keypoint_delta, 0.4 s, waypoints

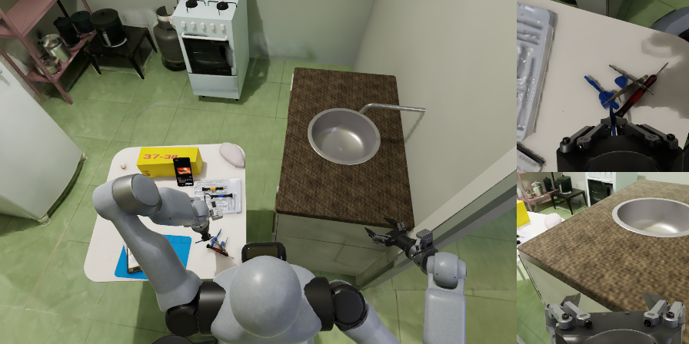R 426 1075 421, -37 58 73, 90 1 44, 90. L -237 1245 423, 0 100 1, 33 1 -95, 8. Camera 1317, -1 85 52, 100 2 0

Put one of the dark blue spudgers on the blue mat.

L405500478488500505512500492
